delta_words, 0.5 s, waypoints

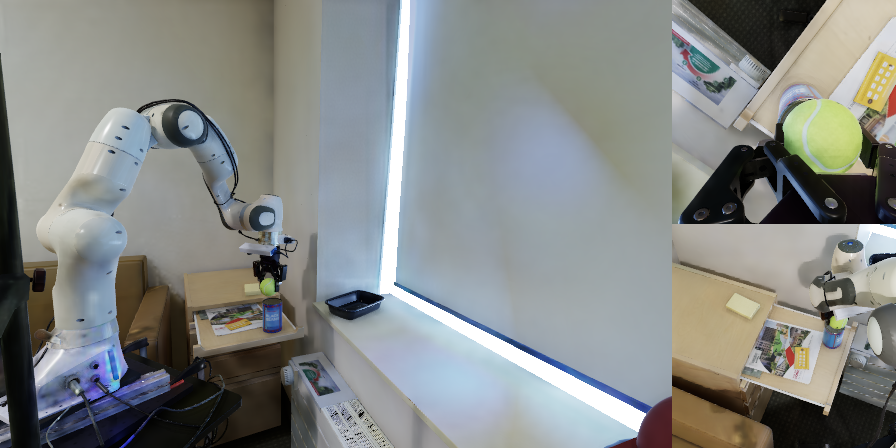R -241 402 1201, -1 100 -4, -89 0 46, 67. Camera 532, 0 13 99, 100 -2 0

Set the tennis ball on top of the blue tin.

R right 7 up 1 away 12 tipaway 2 ccw 1 tipright 1 close 40
